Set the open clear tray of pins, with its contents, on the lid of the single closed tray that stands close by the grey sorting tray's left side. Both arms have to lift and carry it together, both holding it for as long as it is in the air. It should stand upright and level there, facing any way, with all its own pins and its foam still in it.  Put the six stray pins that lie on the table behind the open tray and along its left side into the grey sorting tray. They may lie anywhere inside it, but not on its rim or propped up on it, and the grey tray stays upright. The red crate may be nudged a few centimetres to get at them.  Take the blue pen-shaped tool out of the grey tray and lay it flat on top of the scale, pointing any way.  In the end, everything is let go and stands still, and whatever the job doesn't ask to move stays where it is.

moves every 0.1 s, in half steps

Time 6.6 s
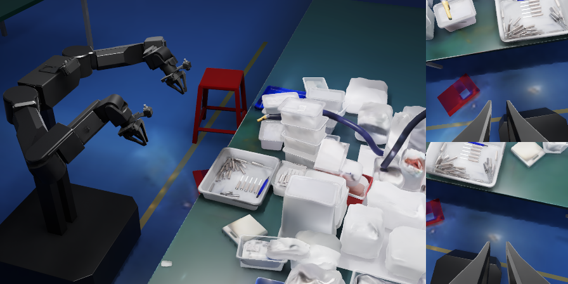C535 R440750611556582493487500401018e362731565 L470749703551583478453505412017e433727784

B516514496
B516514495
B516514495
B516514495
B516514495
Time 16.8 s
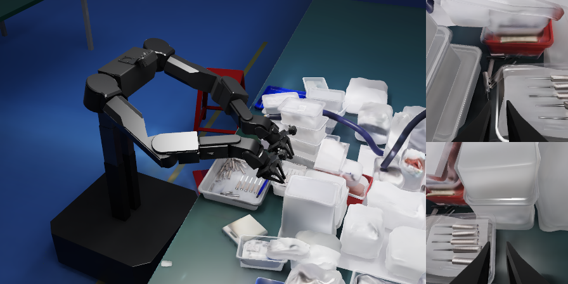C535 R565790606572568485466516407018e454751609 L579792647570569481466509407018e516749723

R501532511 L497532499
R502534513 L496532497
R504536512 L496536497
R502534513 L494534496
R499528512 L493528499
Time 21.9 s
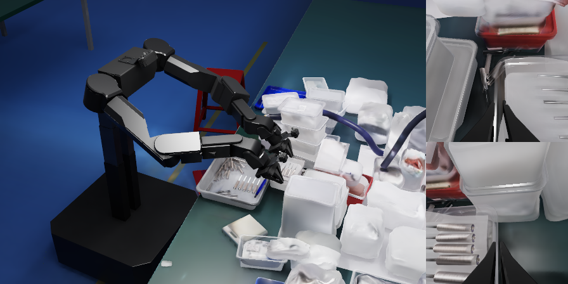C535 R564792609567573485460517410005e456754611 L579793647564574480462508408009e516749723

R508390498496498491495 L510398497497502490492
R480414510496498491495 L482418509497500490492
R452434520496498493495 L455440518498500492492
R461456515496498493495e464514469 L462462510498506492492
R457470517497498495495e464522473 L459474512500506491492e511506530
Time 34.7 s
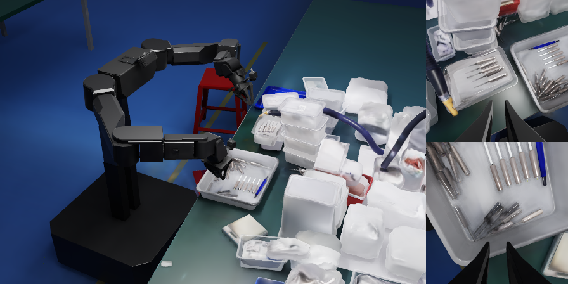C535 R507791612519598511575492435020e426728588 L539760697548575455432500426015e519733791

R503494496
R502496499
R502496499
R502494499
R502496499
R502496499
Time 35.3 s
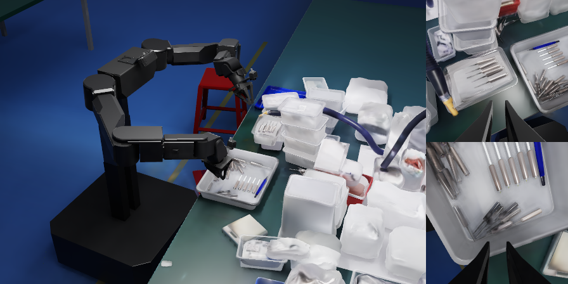C535 R507790611520597511575493434020e426728588 L539760697548575455432500426015e519733792

hold
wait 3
B504499505
B507498511
B510497516
B512496518
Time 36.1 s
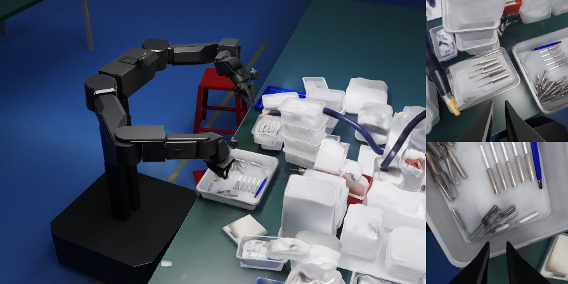C535 R510790612520597511576492435020e428728587 L541760699549575456433500425015e519733793

B512495520
B512495520
B512495520
B512495520
B512495520
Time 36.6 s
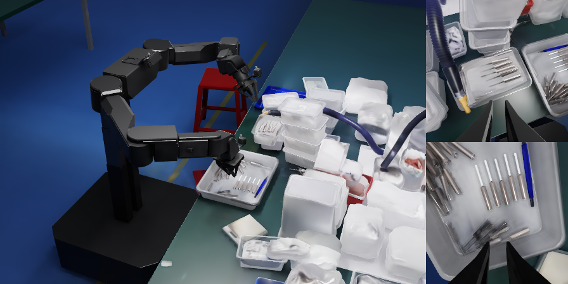C535 R519790616519597512579492439020e438728587 L545760704551575458437500422015e519733796

B512495520
B512495520
B512495520
B512495520
B512495520
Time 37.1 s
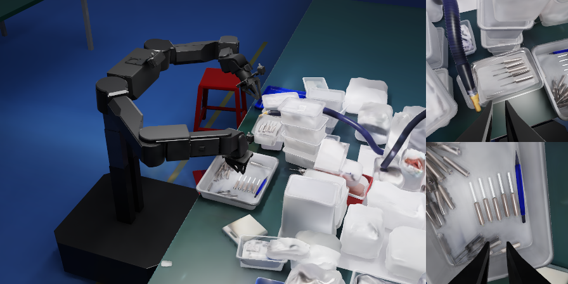C535 R527790620518597513582492443020e448728587 L549760709553575461441500419015e518733800

B512495520
B512495520
B512494520
B512494520
B512494520
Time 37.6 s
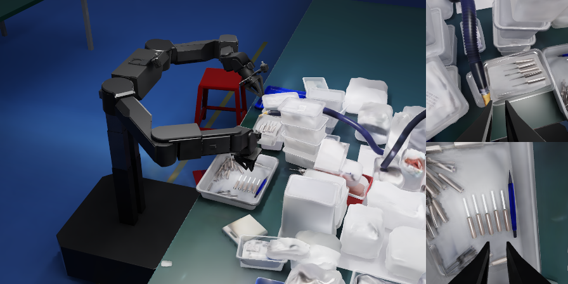C535 R535790624518597514585492447020e458728587 L552760715555575464445500416015e517733804

B512495519
B512495520
B512495520
B512495520
B512495520
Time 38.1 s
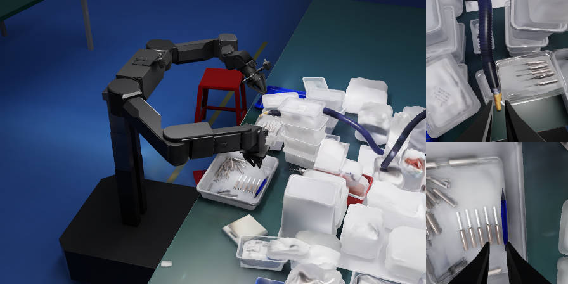C535 R542790628517597515587492451020e467728588 L555760719557575466449500414015e516733807

B512495520
B512494520
B512494520
B509495514
B506497508
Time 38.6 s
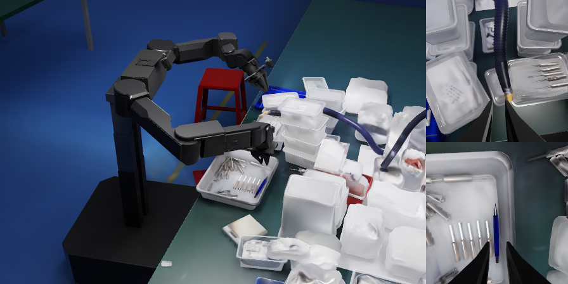C535 R550790634516597516589492456020e477728589 L559760725559575469454500411015e514733811

hold
hold
hold
hold
R502520512500498500495
R504540522500498500495
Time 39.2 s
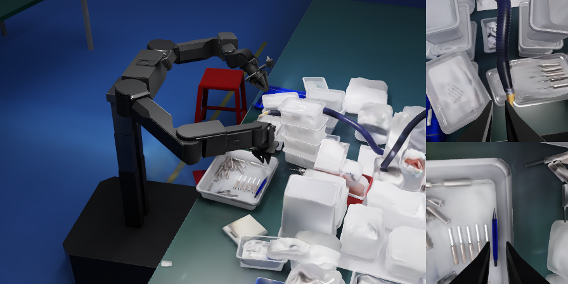C535 R552790635517597517590492456017e479728590 L559760726559575470454500411015e514733811

R506558529
R500566533
R499560527
R501544514496498503500
R498540511
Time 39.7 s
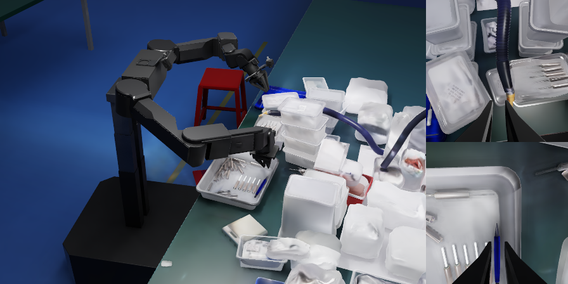C535 R553800640517597516590491458015e482733593 L559760726559575470454500411015e514733811

R498538509
R495536505
R496534503
R496532503
R497532505
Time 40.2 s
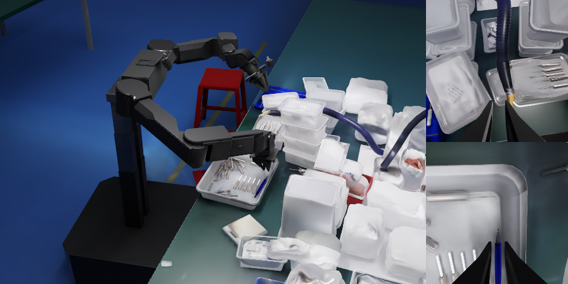C535 R553804641517597516590491458015e483735594 L559760726559575470454500411015e514733811

R497532505
R496528503
R494522503e500520502
R496518503
R497514507
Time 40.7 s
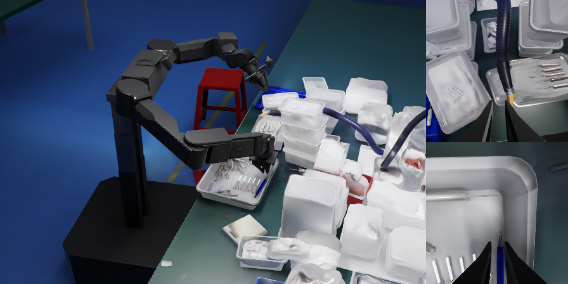C535 R552807641516597516590492458015e483737594 L559760726559575470454500411015e514733811

R501508506
R501508506
R501508504
R500504502
hold
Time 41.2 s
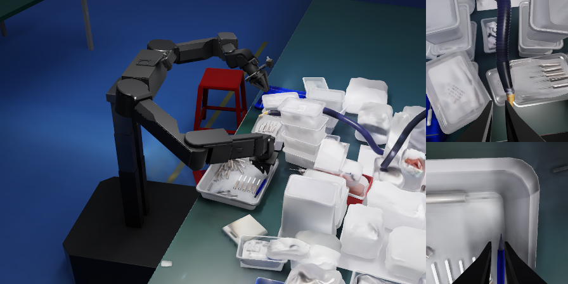C535 R553808641516597516590492458015e484738594 L559760726559575470454500411015e514733811

hold
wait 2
R500512498
R502522498502502500500
R500524500
R500520502
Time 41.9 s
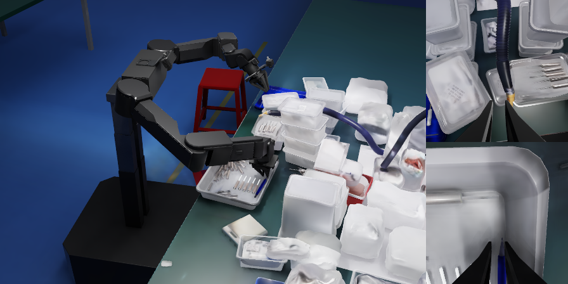C535 R553811641516597516590493457015e484740595 L559760726559575470454500411015e514733811

R503514504
R502514502
R500512500
R500510500
R500510498500500500492
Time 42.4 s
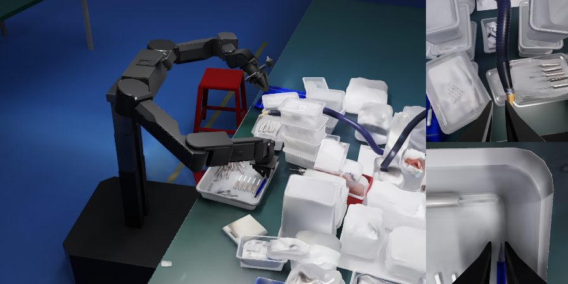C535 R553813642516597517590492458013e484741595 L559760726559575470454500411015e514733811

R498510498500500502492
R497510496
R497508496
R497508496
R497508496
R499508496498502500510
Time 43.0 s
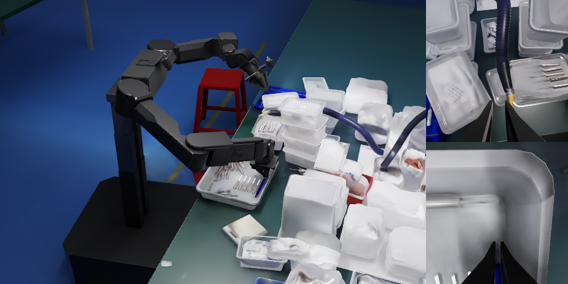C535 R554813642517597517590492458007e484741595 L559760726559575470454500411015e514733811

R499506496498502500510
R496506499500500502506
R494506501
R496506499
R496506499
R490488490498498502500
R486470482498496502500
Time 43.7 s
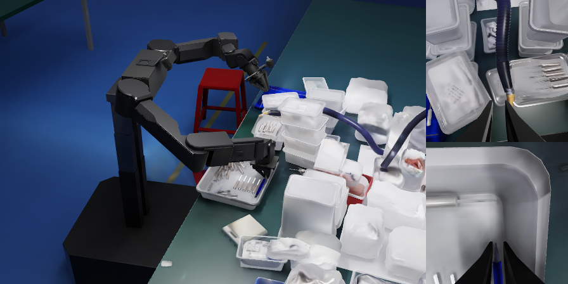C535 R553813641515597517591493458013e484741595 L559760726559575470454500411015e514733811

R483464473500494500500
R487464464499494496500
R493462465499496494500
R496462480501494494500
R497464486501494494500
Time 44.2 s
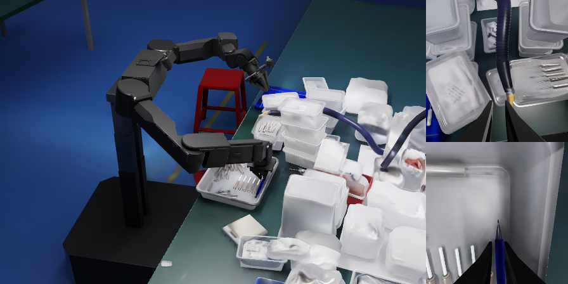C535 R549811636513598517592495461014e481739592 L559760726559575470454500411015e514733811

R499466484499496494500
R502472487499498494500
R505478493499498494500
R505484495499498494500
R503490495
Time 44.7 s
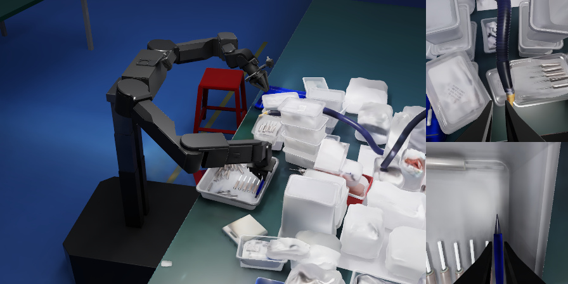C535 R549811634514598517592494462014e480738591 L559759726559575470454500411015e514733811

R501488496
R501486496
R502486498
R502486498
R501486496
R500486498
R502488498
R502488498
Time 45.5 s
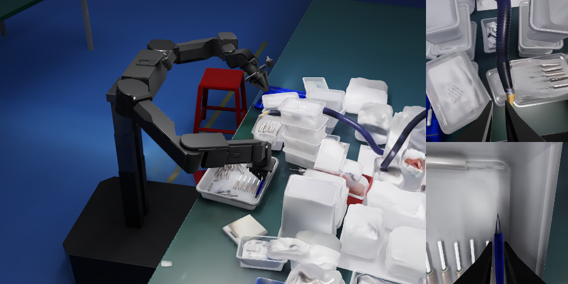C535 R549810634514597517593493463014e480738591 L559759726559575470454500411015e514733811

R502490498
R502490498
R502496500
hold
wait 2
R500504498500496500500
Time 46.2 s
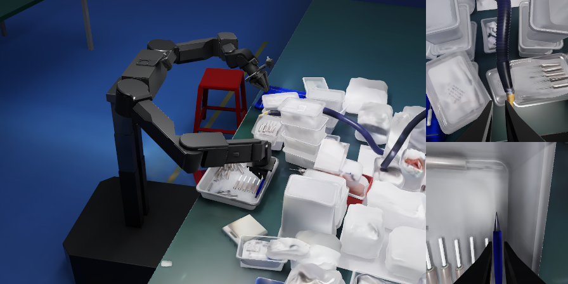C535 R549809634515597517593492464014e480738591 L559759726559575470454500411015e514733811

R499510496500494500500
R503516495
R502520502
R502524500
R501526504
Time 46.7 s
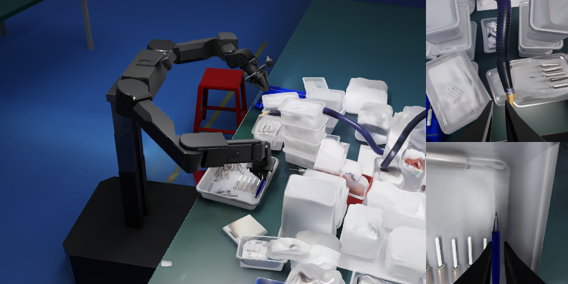C535 R550810633516597518594490466014e480738591 L559759726559575470454500411015e514733811

R499528504
R497530507
R497528507
R495528507
R495530507
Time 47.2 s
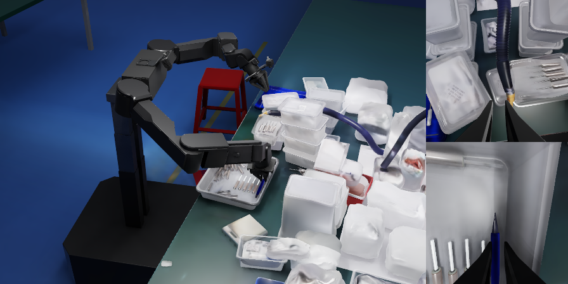C535 R550811633517597518594490466014e480738591 L559759726559575470454500411015e514733811

R495534507
R493534505501500506485
R493532505499500506485
R493532503499502506500
R491532506499502506500
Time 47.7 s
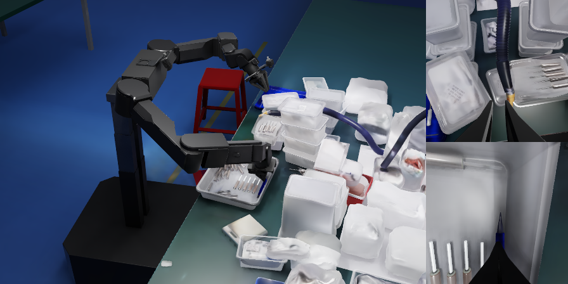C535 R551811634517597518594490467000e480738591 L559759726559575470454500411015e514733811

R491532504499502506500
R491532504501500506500
R491530504501500506500
R490530502499502506500
R488530502499502506500
R489530504499502506500
R489530504499502506500
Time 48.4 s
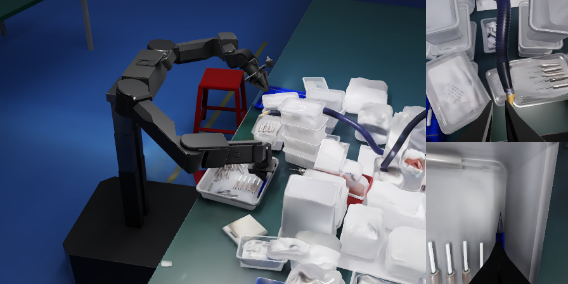C535 R551811634517597518594490466000e480739591 L559759726559575469454500411015e514733811

R489530504499502506500
R489530504499500506500
R489530504501500506500
R489530504501500506500
R488530502499502506500
R488530502499502506500
R489530504499500506500
R489530504499500506500
R489512504499500506500
R491494504499502506500
R493486507501500506514
